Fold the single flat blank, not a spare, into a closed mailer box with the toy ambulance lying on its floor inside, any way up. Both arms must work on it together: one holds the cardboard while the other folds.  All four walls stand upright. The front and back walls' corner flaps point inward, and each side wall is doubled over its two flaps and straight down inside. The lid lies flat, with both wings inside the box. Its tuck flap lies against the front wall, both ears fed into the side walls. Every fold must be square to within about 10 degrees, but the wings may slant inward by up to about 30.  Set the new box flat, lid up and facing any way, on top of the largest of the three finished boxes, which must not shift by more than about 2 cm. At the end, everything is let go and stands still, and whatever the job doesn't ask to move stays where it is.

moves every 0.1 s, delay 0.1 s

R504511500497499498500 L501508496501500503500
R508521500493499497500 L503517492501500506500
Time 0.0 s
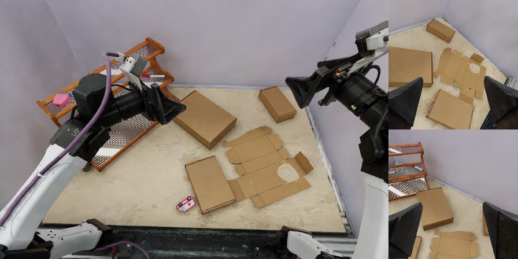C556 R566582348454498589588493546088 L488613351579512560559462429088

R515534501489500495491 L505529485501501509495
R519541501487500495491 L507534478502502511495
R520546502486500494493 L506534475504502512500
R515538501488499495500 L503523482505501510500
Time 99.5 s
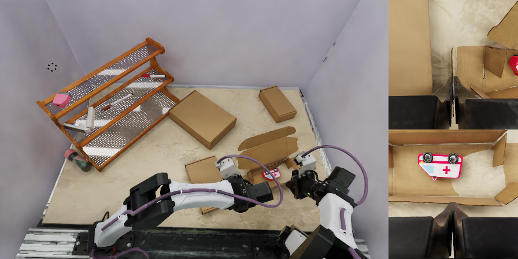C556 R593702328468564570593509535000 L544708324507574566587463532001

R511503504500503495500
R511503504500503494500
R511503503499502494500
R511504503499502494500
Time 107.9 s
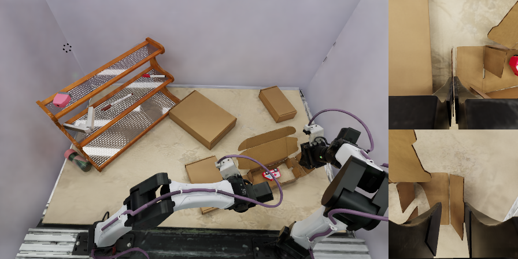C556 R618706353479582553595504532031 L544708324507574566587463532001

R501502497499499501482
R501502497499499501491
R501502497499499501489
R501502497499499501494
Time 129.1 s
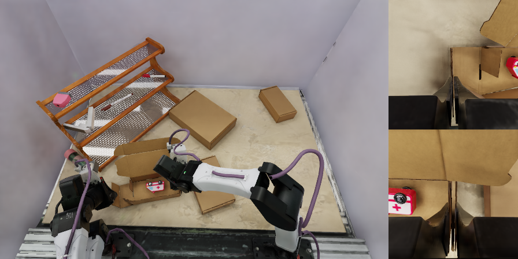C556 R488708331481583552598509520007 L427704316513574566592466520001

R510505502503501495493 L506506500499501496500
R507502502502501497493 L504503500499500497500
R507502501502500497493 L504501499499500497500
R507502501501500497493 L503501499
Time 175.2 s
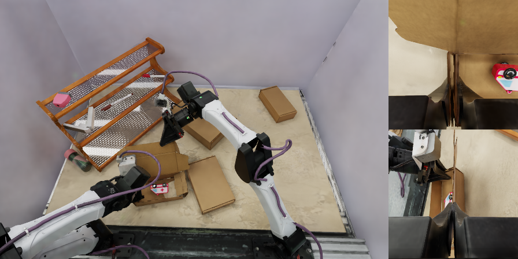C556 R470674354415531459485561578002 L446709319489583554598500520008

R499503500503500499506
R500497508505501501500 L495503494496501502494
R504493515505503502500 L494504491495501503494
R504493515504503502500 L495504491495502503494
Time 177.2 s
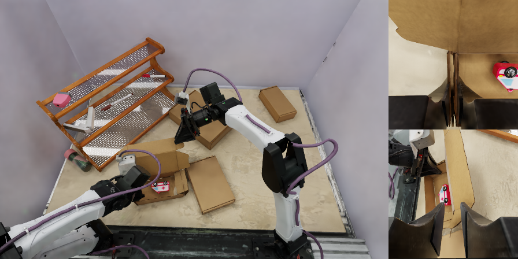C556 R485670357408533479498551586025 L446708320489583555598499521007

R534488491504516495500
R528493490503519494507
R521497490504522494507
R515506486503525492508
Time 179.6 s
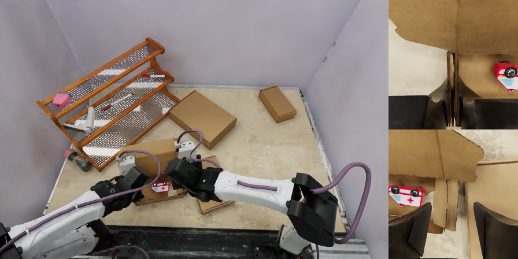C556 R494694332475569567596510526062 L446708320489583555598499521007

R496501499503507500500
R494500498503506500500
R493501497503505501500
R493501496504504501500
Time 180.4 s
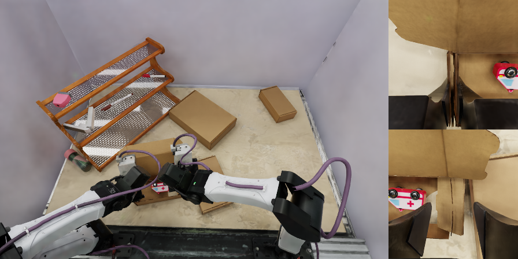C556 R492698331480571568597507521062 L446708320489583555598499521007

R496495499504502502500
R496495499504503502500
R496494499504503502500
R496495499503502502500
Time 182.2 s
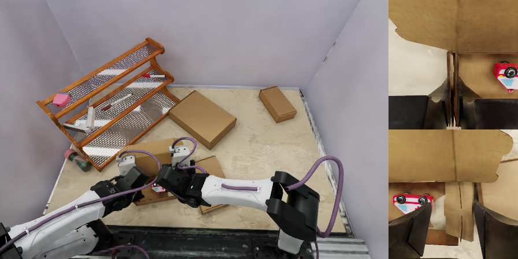C556 R489700331479566572598511519062 L446708320489583555598499521007

R502519493499500497489
R501517494499499498479
R501517495499500498487
R503515496500500498486
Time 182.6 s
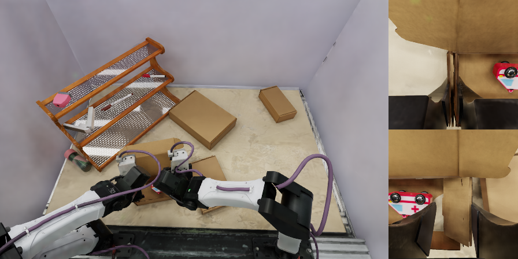C556 R488704330479567571598510519044 L446708320489583555598499521007

R506516496499500498494
R508514497499499498489
R509513497499499498492
R509512496498499498488
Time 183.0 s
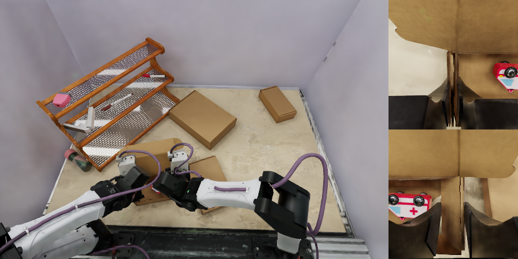C556 R488705331480566572598509518031 L446708320489583555598499521007

R508510496498498499492
R508510496498498499488
R508509496497498499492
R508508497497498499489
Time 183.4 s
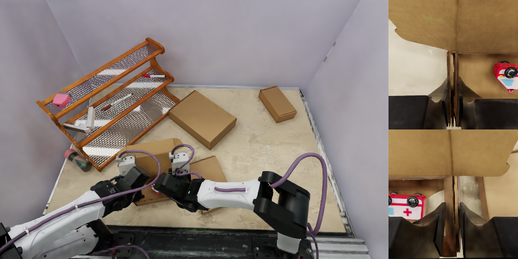C556 R490706331482566573598508518018 L446708320489583555598499521007

R507507497497497500492
R507507496497497500493
R506506495497497500500
R506506494497497500500
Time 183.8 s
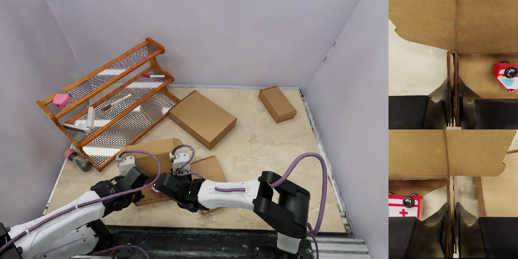C556 R490707331482566573598507518011 L446708320489583555598499521007

R506506494496498500500
R506506494496498501500
R506506494496498501500
R506506494496498501500
R506506494496498500500
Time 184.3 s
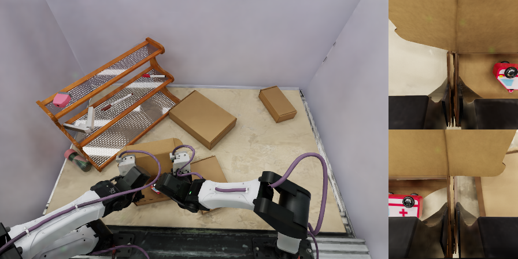C556 R490707331481565574598508518010 L446708320489583555598499521007

R505506494496498499500
R505506494496498498500
R504506495497498497500
R503504496498499497500
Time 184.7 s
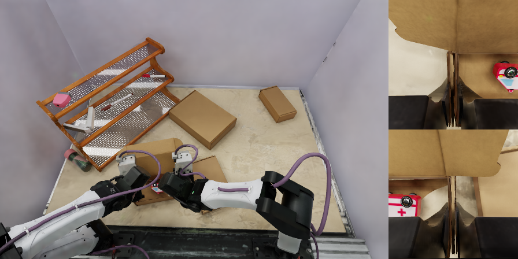C556 R491707331480566573598510518008 L446708320489583555598499521007

R503504496498499497500
R503504497499499497500
R503504497499499497500
R503504497
R503503497
R502503498
R502503498
R502503498
R502503498
R502503498
R502503498
R502502498
R502502498
R501502499
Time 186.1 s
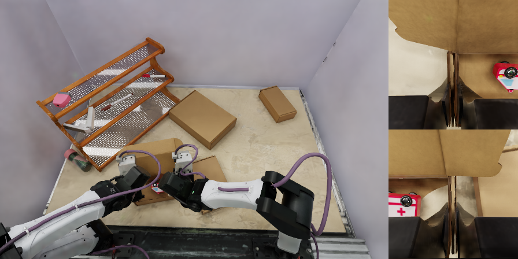C556 R491707331480566572598509519008 L446708320489583555598499521007

R501502499
hold
hold
hold
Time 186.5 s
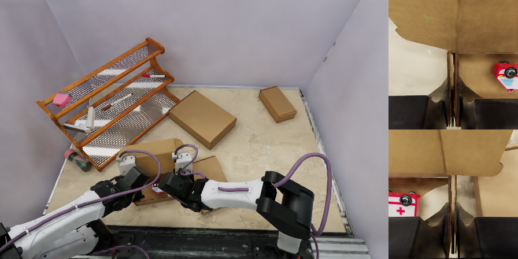C556 R492708331480567572598509519008 L446708320489583555598499521007

hold
L500500501
L500500501500500500514
hold
R499501500500500500516 L500500501500500500517
R499501500500500500516 L498500498499501501506
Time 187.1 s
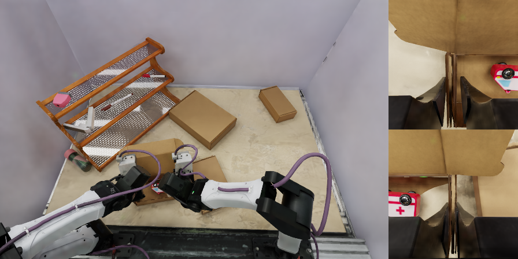C556 R492708330481568571598508519009 L447708321490582556598497521020

R500497501500501500512 L496501496497501502500
R496487508503502504500 L495500494497501503500
R496470509504503504500 L494489493496501504500
R497457509503502504500 L493478491495501504500
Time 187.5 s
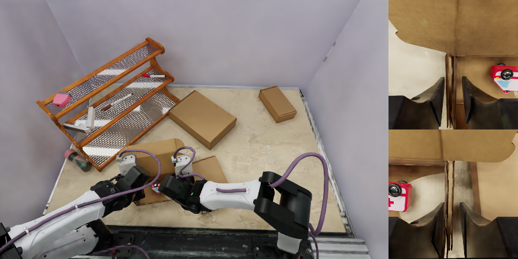C556 R494711327483572568598503521023 L447708321490582556598497521024

R495442510504502505500 L495462494497501503500
R490429512505502508500 L496452496
R484430514507503512500 L496458495498501502500
R483440515507503513500 L494468494497500503500
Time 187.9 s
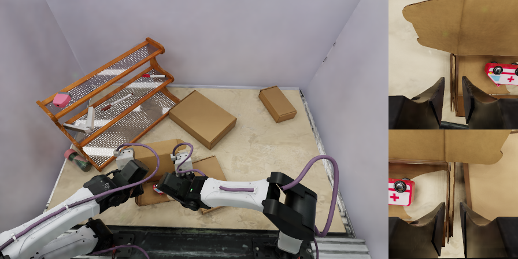C556 R496706326487574566598499521023 L447699321491582557598496521024

R486457513506502512500 L494485492496501503500
R487467512505502511500 L495494492496502503500
R488469516501500516500 L494498494497504499500
R491468521498499520500 L494498495498506494500
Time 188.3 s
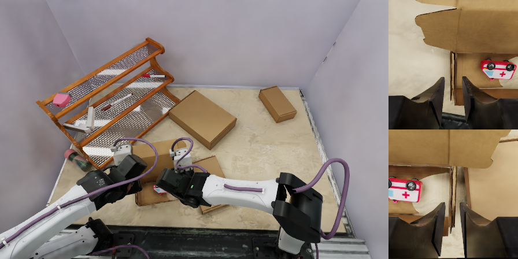C556 R495699326485574565598500522023 L447691321491582557598496521024

R498467528493499526488 L486498498500509487489
R506468535490499529488 L479499501503510481489
R507469536490499530486 L475502502504511479486
R502470533492497529494 L482501503505513480494
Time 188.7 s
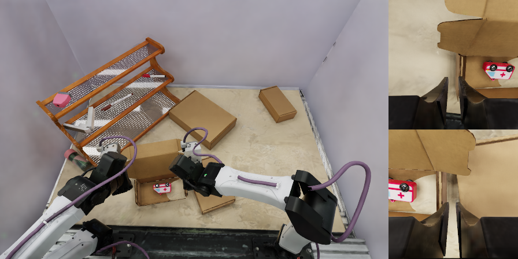C556 R501699330477581554597515519011 L440690322500581558595482524013

R497471527496496526500 L492500504505516483500
R492471524500496523495 L499501503504516487494
R490470522503498519500 L502501502504515489495
R489469523506499517500 L502501502504512491500
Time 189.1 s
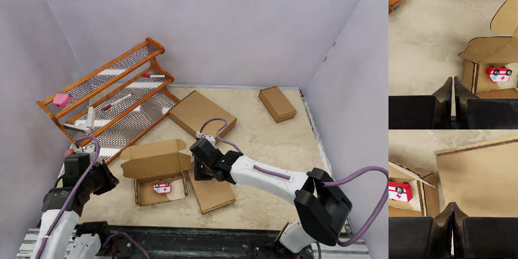C556 R506700334465584542594531515000 L431690324512578562591467524001

R490468524508500515500 L501502502503510493500
R491469525509501514500 L501502502503508494500
R493469526510502514500 L500501502503507495500
R492469525510502513500 L501501501503506496500
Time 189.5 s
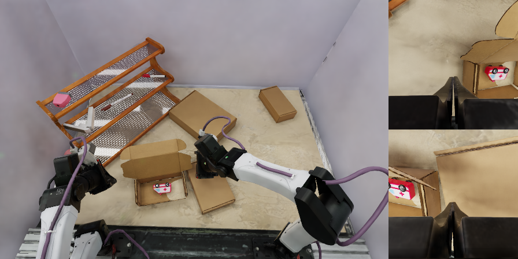C556 R507700335461584538592536514000 L429690324519576562589461521000

R492470525511502512500 L501502500502504497500
R491469525512503510500 L500503500501503498500
R490469525513503510500 L501503499
R490470524513503510500 L501503499
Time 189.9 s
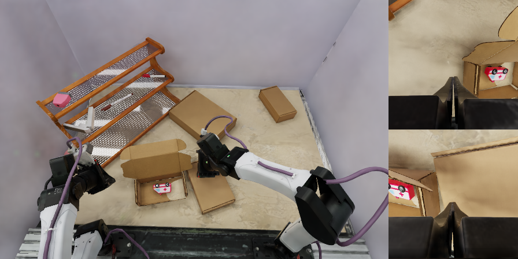C556 R508700335460584537592538513000 L428690325520575563589459521000

R490469524513503510500 L503502499501503499500
R490469524513503510500 L504502499501504499500
R490469524513503510500 L504502499501504499500
R490471523512502510500 L504502499500504499500
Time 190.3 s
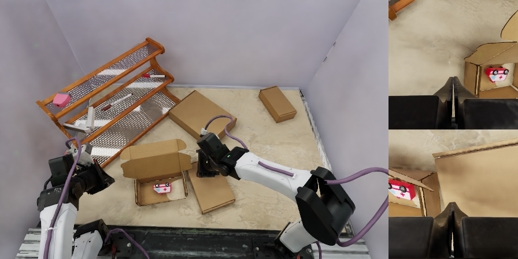C556 R507699336459583539591539514000 L427690325520575563588459522000

R492478520510502508500 L503502500501503499500
R493487515507502505500 L502501500
R495495509504501502500
R497498505
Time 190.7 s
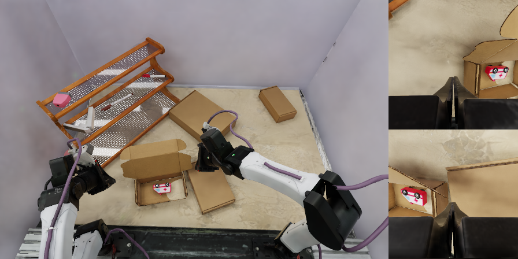C556 R506693341454576546589544515000 L428691324522575563589458519000

R498500502
hold
hold
hold
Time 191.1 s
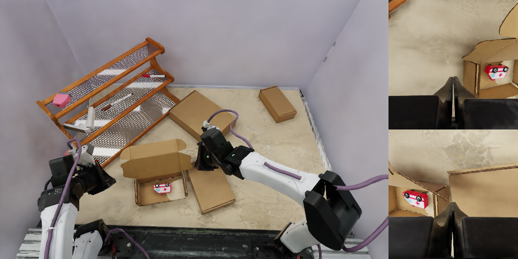C556 R505692342454575548588544516000 L428691324522574563589458519000

hold
R498503503 L499500506
R497504507500499500500 L498501511501499501500
R495509515 L499505520
R493513522 L500508527502498501500
R492514526 L501512530501497501500
R491514525500500502500 L500514531501496501500
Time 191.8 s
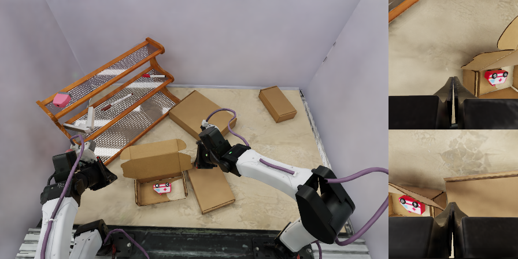C556 R505696346456576548589542515000 L429693329524574563589457517000

R485507513 L504511526500495501500
R480501503499499502500 L509508520500495501500
R480493492 L513500508500496501500
R483489485 L514496498499495501500
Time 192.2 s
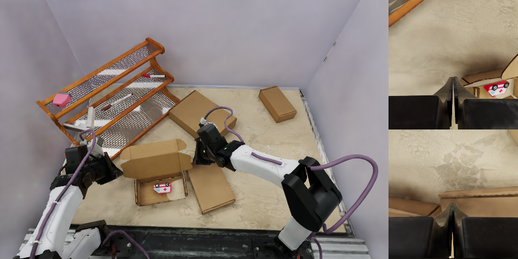C556 R504699350457576549590541514000 L431697335525576561589457518000

R489490477 L511493489498495501500
R496488475497501501500 L509490483498495501500
R495484475498502501500 L511490480497495501500
R494482474498502501500 L511492481496494501500
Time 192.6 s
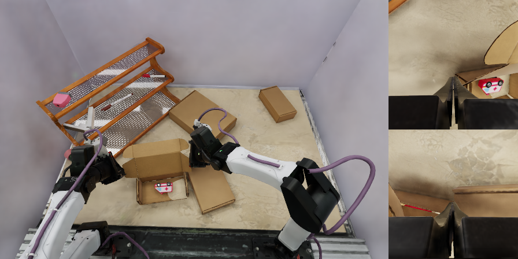C556 R498697347455575548589542517000 L436694334524574563589457516000

R492486476498503501500 L514493484496494501500
R491491479497503500500 L512493489497494501500
R493492485498503500500 L507493493498493501500
R494491491498503501500 L505493497499493501500
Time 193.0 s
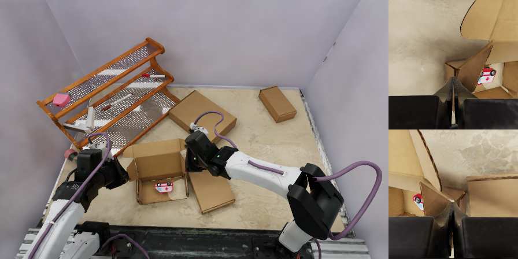C556 R495694341455575548589542518000 L442692329526575562589457515000

R495491494 L503493500499494501500
R495492494 L505493501500495501500
R494494493 L505492502500495501500
R495496492498501500500 L505492503500496501500
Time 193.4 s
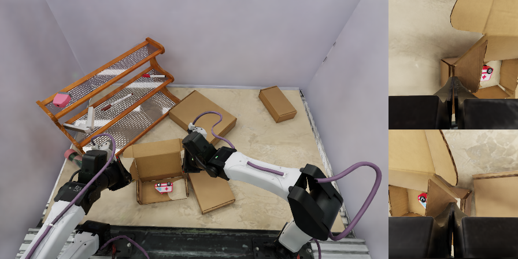C556 R493693340454575548589543517000 L445692328525575561589457517000

R496497493 L505491503501497502500
R499499495 L501491504501497502500
R500500495 L499491504502496502500
R500501495 L497491504501496501500
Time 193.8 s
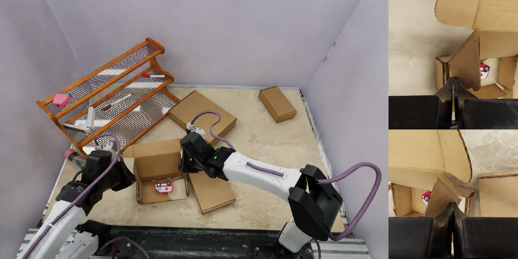C556 R492691339454574549588543518000 L447692327526575561589457516000

R500501495 L497491504501496501500
R500501496 L497492504501496501500
R500500497 L497492504501496501500
L498493503501497501500
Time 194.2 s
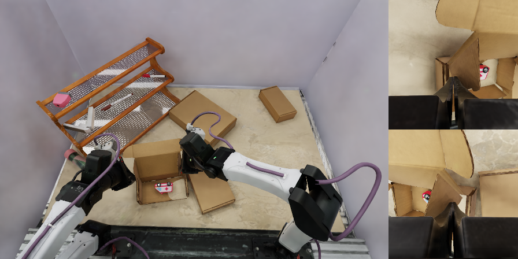C556 R492691338455575548589543516000 L447691328525575562589457517000

L498497501
hold
hold
hold
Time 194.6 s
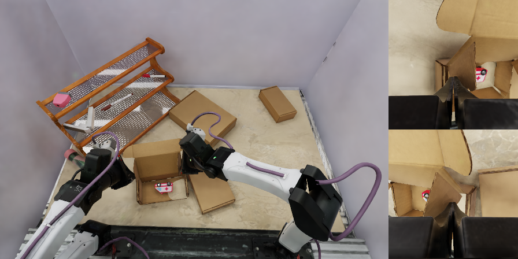C556 R492692338455576547589543515000 L447689328523574563588457519000

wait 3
L502500501
L502500501
L504500501
L504499502
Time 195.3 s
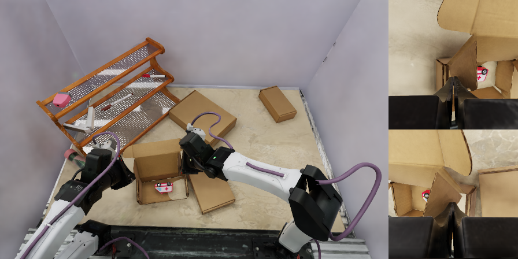C556 R492692338455576547589543515000 L447690328523575562589458519000

R501500500 L503499501
R503500500501499500500 L500499500501501500500
R513500501 L493498498501502500500
R523499501 L486499495500504499500
